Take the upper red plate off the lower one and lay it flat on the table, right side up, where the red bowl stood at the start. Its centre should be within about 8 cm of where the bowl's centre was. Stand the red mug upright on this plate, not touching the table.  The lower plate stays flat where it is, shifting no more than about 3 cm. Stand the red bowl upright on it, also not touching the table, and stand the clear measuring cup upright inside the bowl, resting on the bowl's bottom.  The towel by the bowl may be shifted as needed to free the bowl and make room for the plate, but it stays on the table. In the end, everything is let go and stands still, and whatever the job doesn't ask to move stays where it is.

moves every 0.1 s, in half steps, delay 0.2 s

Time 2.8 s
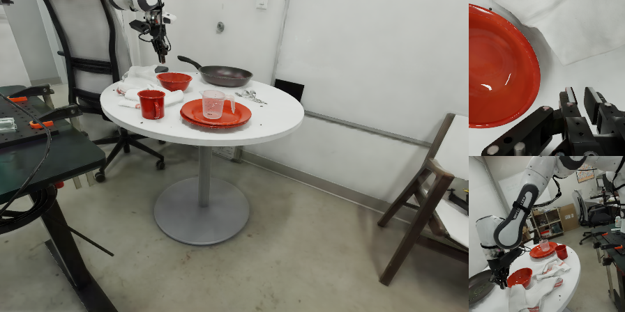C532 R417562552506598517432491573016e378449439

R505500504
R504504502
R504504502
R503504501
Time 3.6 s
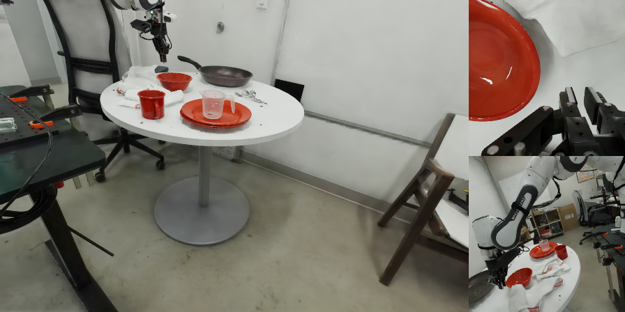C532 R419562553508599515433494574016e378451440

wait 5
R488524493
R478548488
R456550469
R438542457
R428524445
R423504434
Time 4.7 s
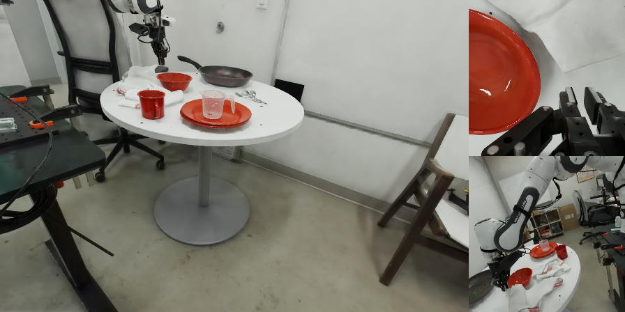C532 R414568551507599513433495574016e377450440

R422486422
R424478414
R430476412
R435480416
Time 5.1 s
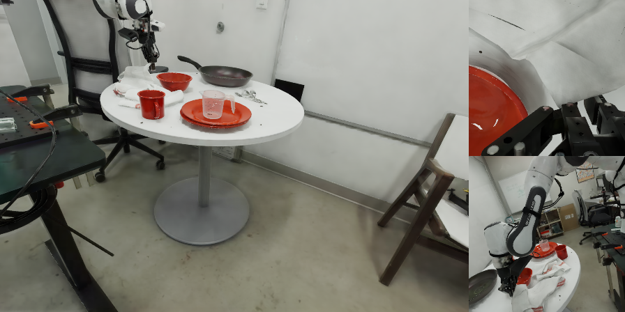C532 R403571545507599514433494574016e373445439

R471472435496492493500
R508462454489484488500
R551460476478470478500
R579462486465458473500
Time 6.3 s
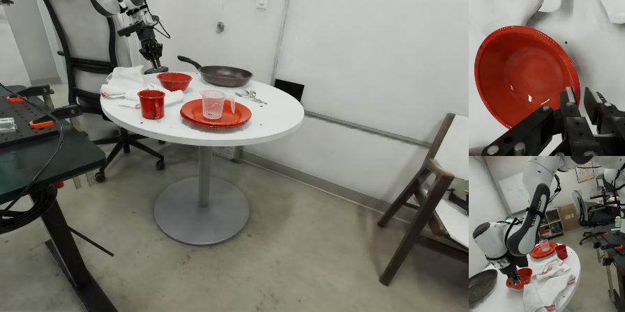C532 R416567534534593486414537536016e367446442

R504502509497490499500
R502504506498492501500
R501506504498494501500
R499506503
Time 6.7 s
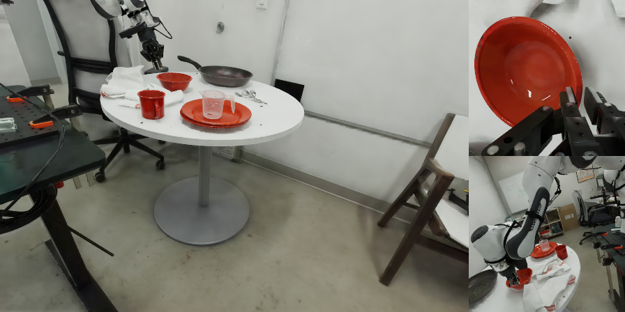C532 R417567536535592486414538533016e367449443

R498504501
hold
hold
hold
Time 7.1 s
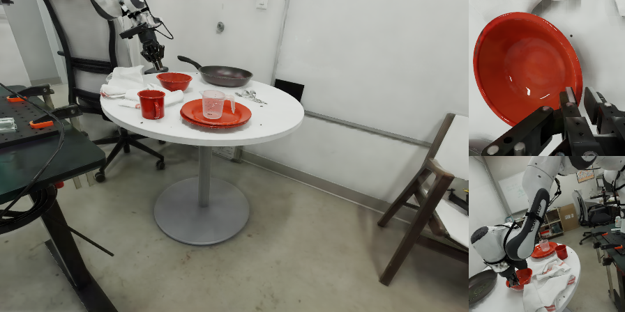C532 R417568536536592486413538531016e367450443

hold
R505520497501500502523
R510542493501500502523
R514556493501500502521
R515564497501500502512
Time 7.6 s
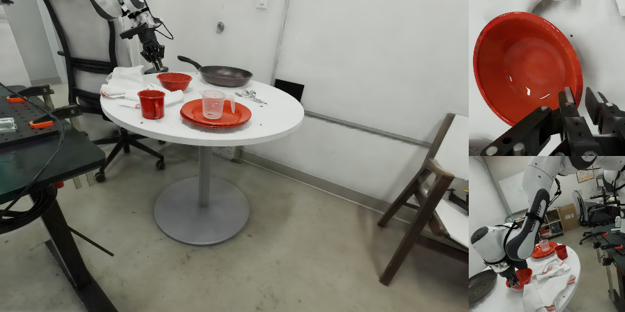C532 R418569535536592486413539531027e367451443

R514556503
R513548508507500503500
R511530512507500503500
R508518512507502503500
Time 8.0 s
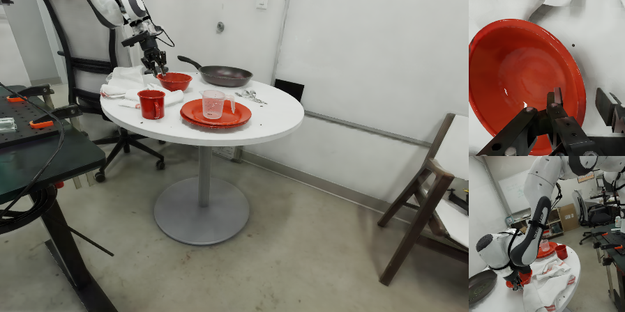C532 R419577533536592484413540530039e367455444

R506508513507502503500
R505504511507502503500
R504504509507502503500
R503506508505502504500
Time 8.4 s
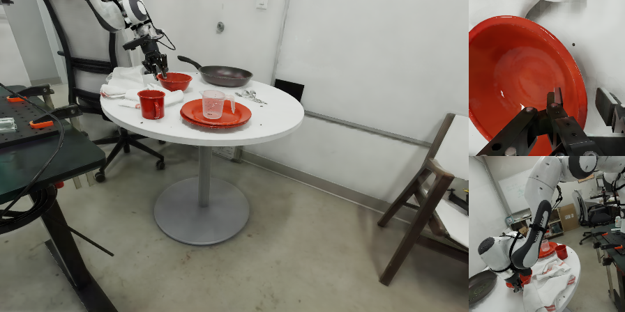C532 R420578534537592484413540530039e368457445

R502508506505502504500
R499506506
R495506503
R494502502
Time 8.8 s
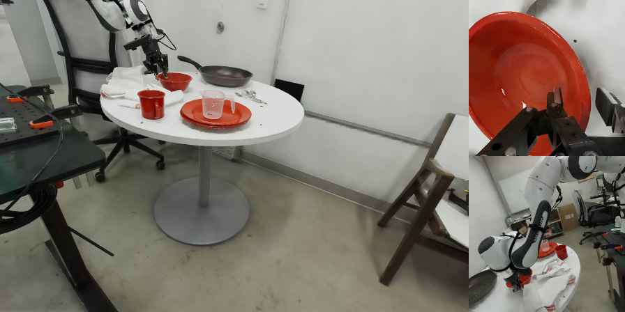C532 R421579534536592485413539531039e368457445

R494500502
R496500501
hold
hold
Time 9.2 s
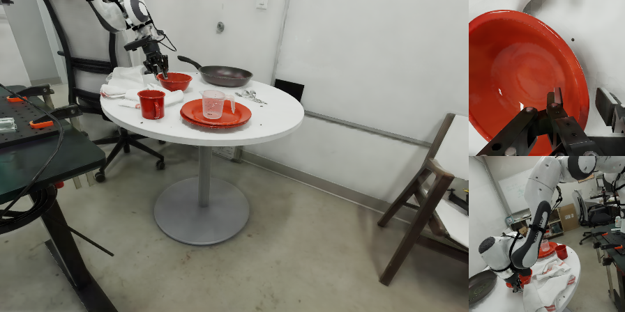C532 R421579535535593486413538532039e369457445

hold
hold
R499498498500500500460
R499498498500500500460
R499498498500500500463
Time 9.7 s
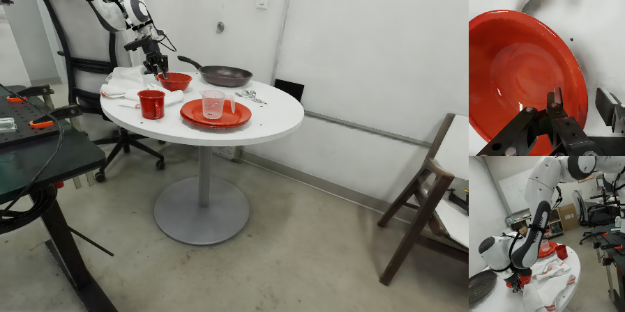C532 R421579535535593486413538532037e369458445

R499498498500500500472
R499498498500500500481
R499496498500500500490
R499484498500500500495
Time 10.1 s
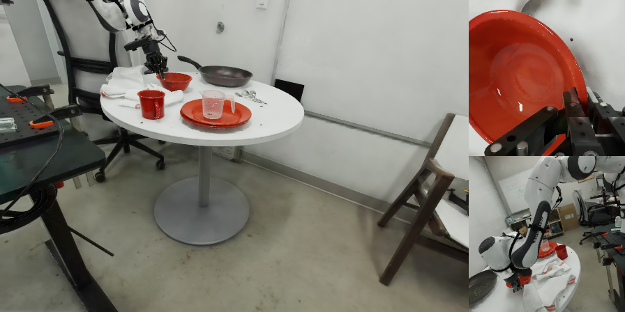C532 R421579535535593486413538532007e369457445

R499472498500500500495
R507440496500498500495
R513412491
R552396470497492499495
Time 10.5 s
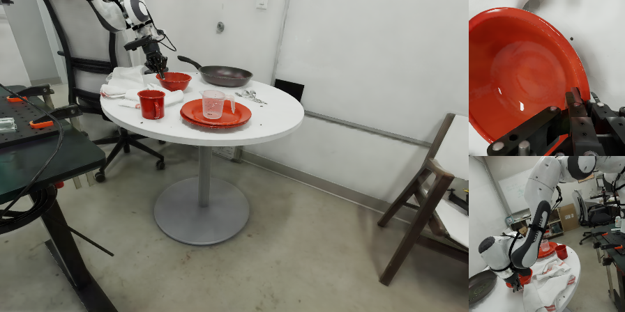C532 R421578536535593487413537532005e369456444

R587392447496488501495
R627420423494484499495
R651450410494482499495
R662482405496480498495
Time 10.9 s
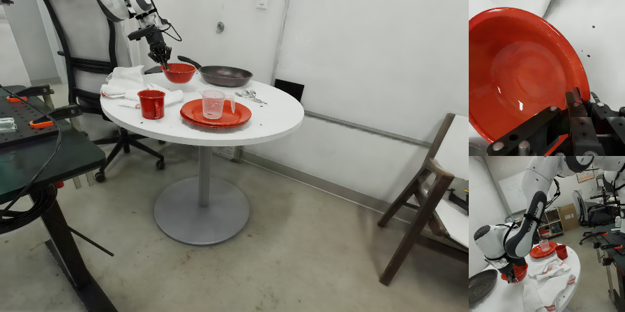C532 R431565534535593489412537529005e373449441

R662502407496476498495
R659510414497476495495
R656512421497474495495
R650516429497476495495
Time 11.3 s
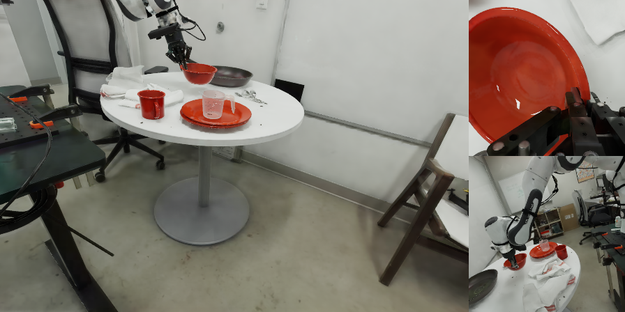C532 R456565521535593492409535522005e384446435

R644524438497476495495
R613536457497480495495
R585546477498482497495
R548536500499486496495
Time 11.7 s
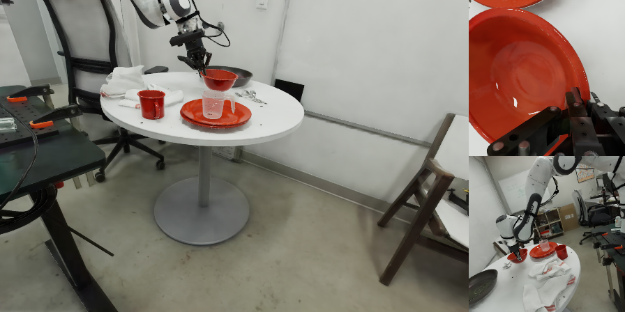C532 R478567509535593494408536514005e393448431

R525524512499490496495
R511510517498492494495
R508500516498494494495
R509496513498494494495
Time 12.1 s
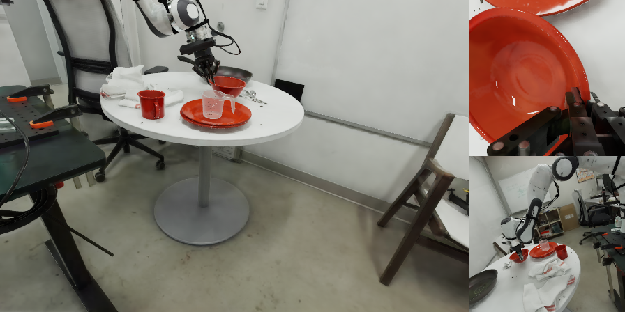C532 R483572507535593496407535511005e397452430

R511496509498494494495
R509500506498496497495
R505502504
R504502502
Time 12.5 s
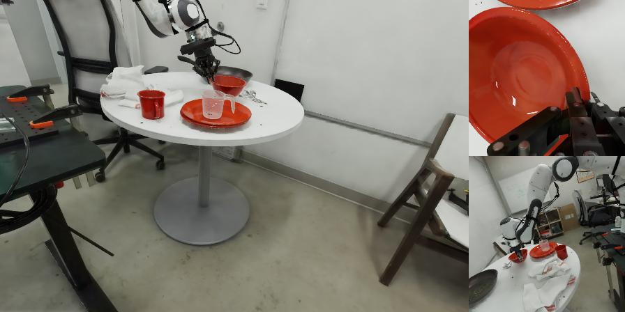C532 R483571508537593496408537509005e397453430

R502502499
hold
hold
hold
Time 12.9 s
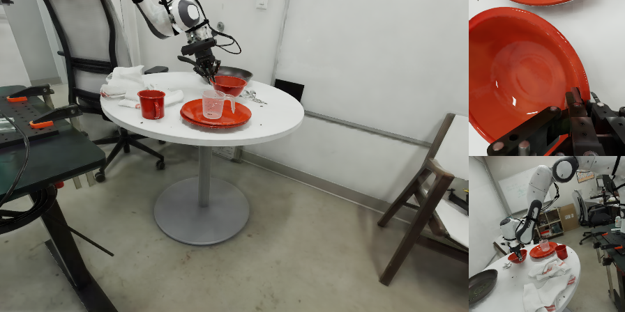C532 R484572509537593496408537508005e397454430

R498498497
R499498496
R498498497
R499498496
R498498497
R498520497
R499542498
R499550498
R501550502
R505534504
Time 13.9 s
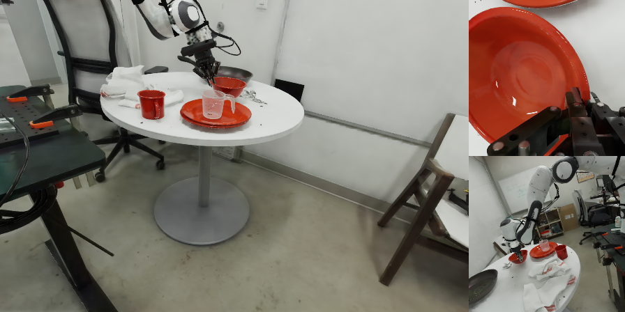C532 R483575508537593495407537507005e398455431

R508518509
R509506511
R508504509
R507504507
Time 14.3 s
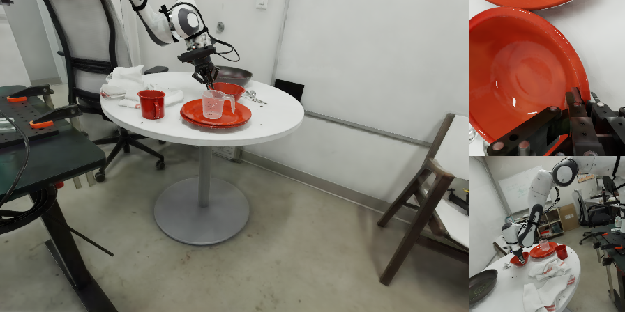C532 R483579508536593494407537507005e398458431

R506506506
R505506504
R505504504
R504502502
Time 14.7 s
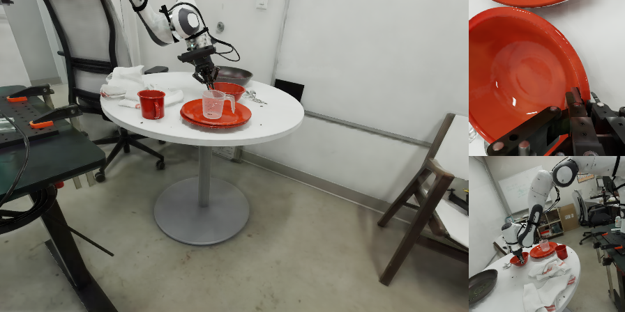C532 R483579508536593495407537507005e398459431

hold
hold
hold
hold
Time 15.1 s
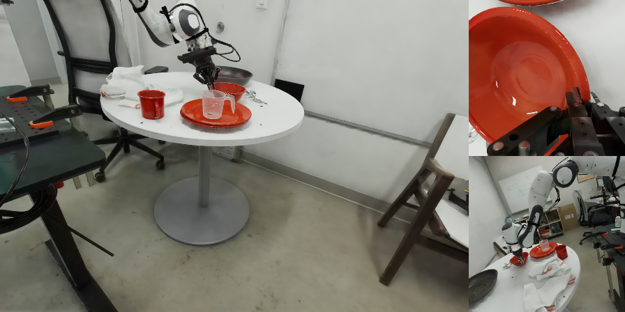C532 R484579508537593496408537508005e398459431

hold
R497502499500500500529
R497502499500500500529
R497502499499500498528
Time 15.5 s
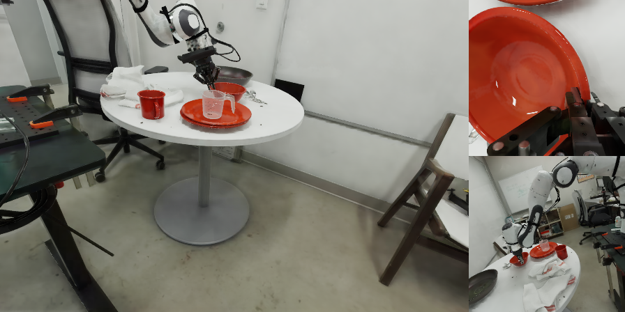C532 R484579508537593496408538508006e398459431

R497500499499500498519
R490482499499500498510
R481462500
R471430488499504503500
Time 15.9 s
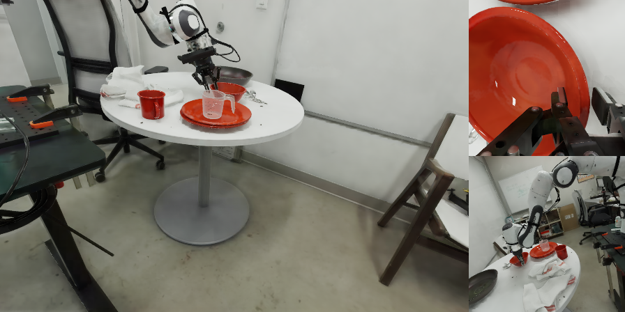C532 R484580509538593496408538508034e398458431

R458400473501510504500
R469392417507530514500
R478394366511548524500
R492416321515562533500
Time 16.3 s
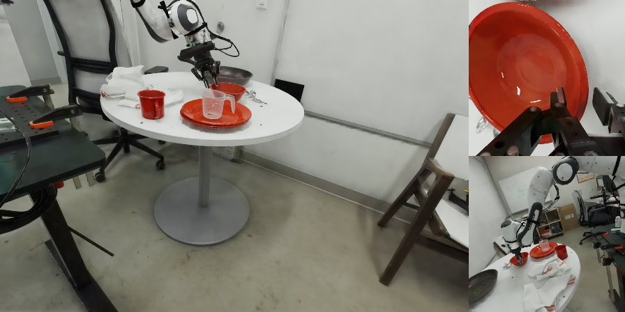C532 R483571509538593498408538513034e397452429

R499432299517568537500
R497446296519570540500
R489454306522572541500
R484456316525570541500
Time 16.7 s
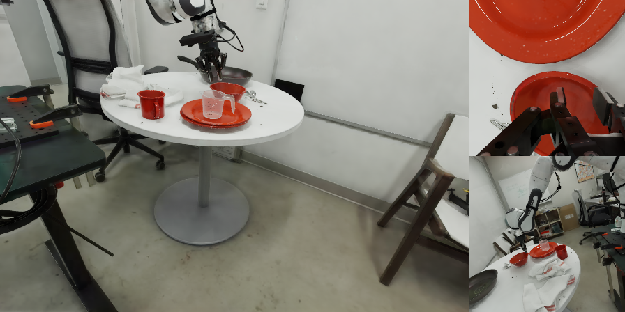C532 R490562484525597496414524546034e400437419

R484454324525570541500
R483458334524568539500
R484462342524564539500
R477482378519550533500
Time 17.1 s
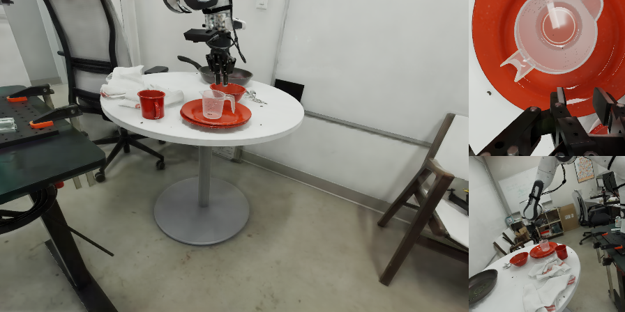C532 R496558456508600502437503577034e406429404

R473498415518536527500
R465502461512518518500
R459498496509504513500
R461492514507496510500
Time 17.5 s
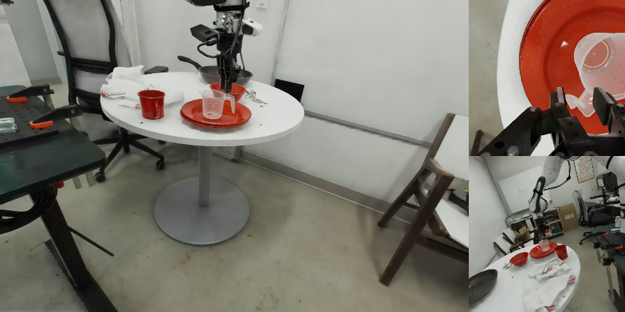C532 R498558437499600509459491591034e409426395

R463488517506494508500
R467486512506496508500
R469486508506496508500
R474486505504496507500
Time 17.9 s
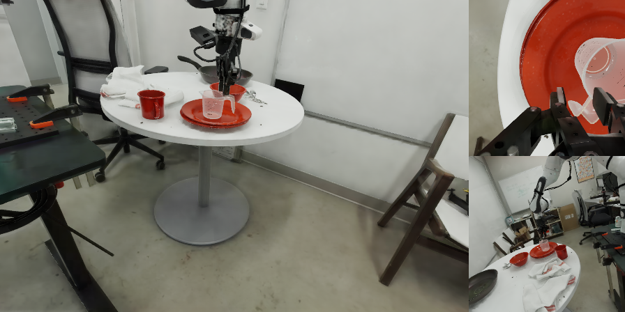C532 R497559438497599510460489591034e409425394

R481486500503496505500
R489488498
R493494497
hold
